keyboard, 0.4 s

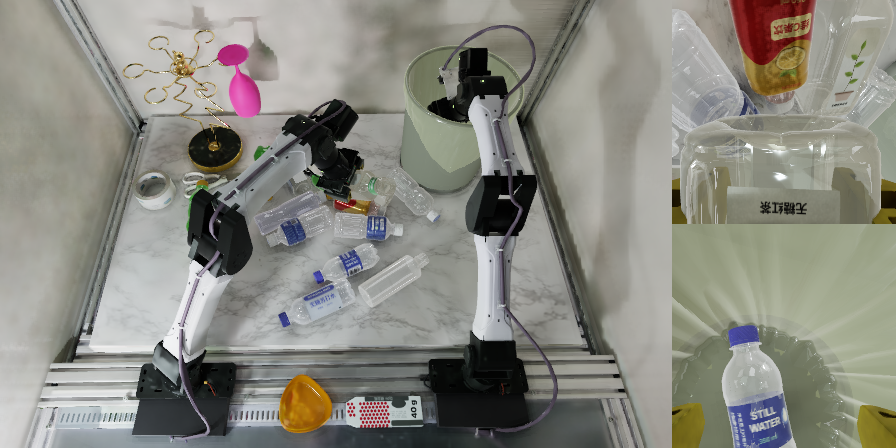R 288 794 779, -1 83 55, 96 -14 22, 71. L 36 807 571, 41 90 14, 40 -32 86, 44. Camera 951, 0 87 50, 100 1 0

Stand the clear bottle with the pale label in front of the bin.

R> a4 r65 s11 i6 j4 L> d1 f2 x44
